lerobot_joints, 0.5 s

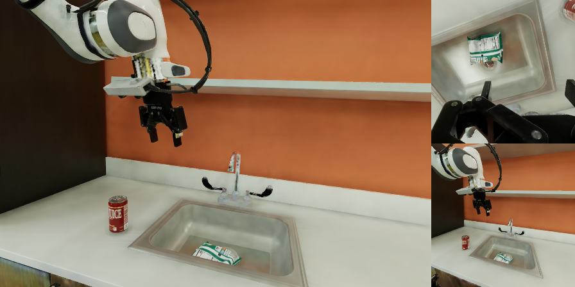R joints -8 -32 -1 -148 -4 129 9, 425 -74 415, 22 -8 -97, 31 95 -1, 88. Camera -83 -357 516, 95 27 -16, 28 -96 5
{"j1.pos": -7.9, "j2.pos": -32.4, "j3.pos": -0.8, "j4.pos": -148.0, "j5.pos": -4.4, "j6.pos": 129.1, "j7.pos": 9.4, "grip.pos": 100}

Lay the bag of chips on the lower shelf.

{"j1.pos": -9.4, "j2.pos": -26.2, "j3.pos": -0.1, "j4.pos": -146.2, "j5.pos": -5.7, "j6.pos": 132.3, "j7.pos": 18.1, "grip.pos": 100}
